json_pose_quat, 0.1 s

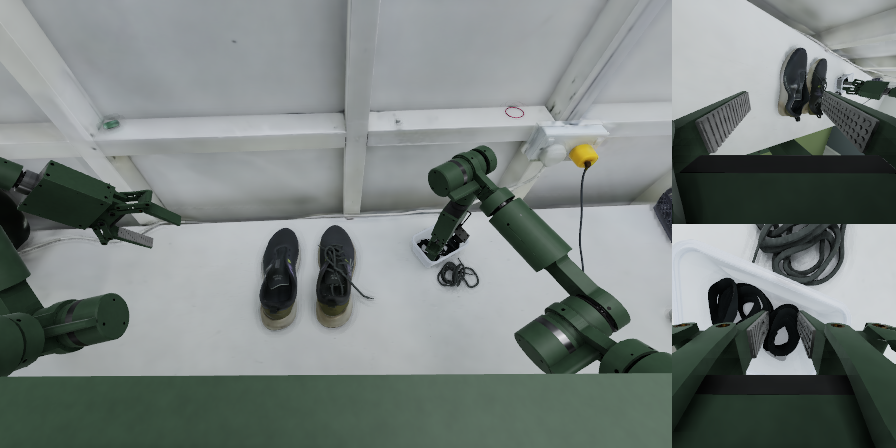R 560 -274 24, 1 0 -100, -76 65 -1, 35. L 480 346 244, 12 -57 -81, 19 -79 58, 84. Base. Head 0 55. Camera 115 -1 787, 58 0 -82, 0 -100 0
{"right": {"position": [0.560, -0.274, 0.024], "rotation": [0.005, -0.420, 0.908, -0.002], "gripper": 0.035}, "left": {"position": [0.480, 0.346, 0.244], "rotation": [0.304, 0.946, 0.110, 0.029], "gripper": 0.084}, "base": [0.000, 0.000, 0.000], "head": [0.000, 0.960]}

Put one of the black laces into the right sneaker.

{"right": {"position": [0.555, -0.275, 0.042], "rotation": [-0.003, -0.420, 0.908, 0.001], "gripper": 0.031}, "left": {"position": [0.480, 0.345, 0.244], "gripper": 0.085}, "base": [0.000, 0.000, 0.001]}
